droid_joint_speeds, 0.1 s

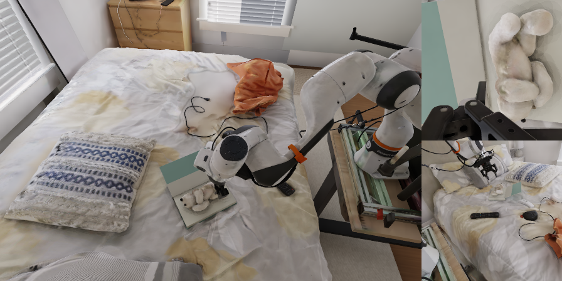R joints 26 46 5 -78 -27 123 11, 682 306 183, 19 -26 -94, -52 79 -33, 76. Camera 604 788 962, 12 -66 -74, -98 -18 0

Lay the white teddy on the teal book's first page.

[0.00, -0.01, 0.00, -0.01, 0.00, 0.00, 0.00, 0.15]
